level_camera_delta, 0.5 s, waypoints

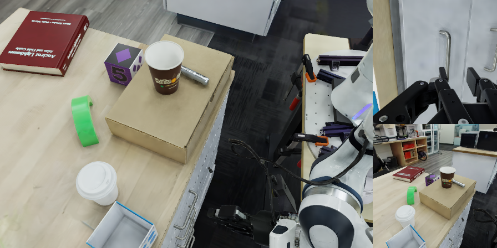R 73 734 192, -80 50 34, 46 87 -19, 32. Camera 647, 0 84 54, 100 0 0

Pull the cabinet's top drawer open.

R440533519500501500500
